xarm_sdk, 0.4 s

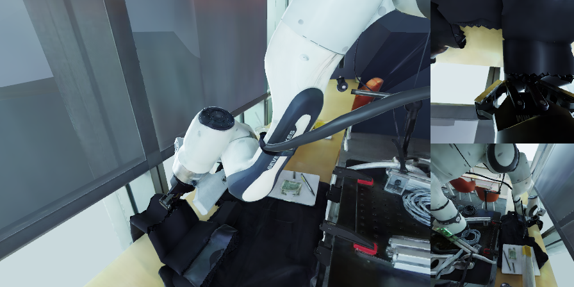R 741 260 113, 56 1 -83, -10 99 -5, 30. Camera 318 568 515, 56 -72 -41, -81 -58 -9
arm.set_servo_cartesian([741.4, 259.8, 113.4, -176.5, 34.2, -172.2])
arm.set_gripper_position(288)

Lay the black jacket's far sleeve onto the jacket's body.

arm.set_servo_cartesian([664.9, 250.0, 137.9, -176.3, 39.1, -172.6])
arm.set_gripper_position(0)
